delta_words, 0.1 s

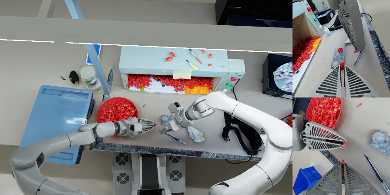R 75 1183 304, -50 86 -13, 76 50 42, 3. L 25 1210 357, 77 58 25, 4 34 -94, 8. Camera 1308, -1 92 40, 100 1 0

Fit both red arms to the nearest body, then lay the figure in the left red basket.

R left 3 down 4 away 4 tipnear 1 cw 1 tipleft 1 close 3 L right 0 tipaway 0 close 8
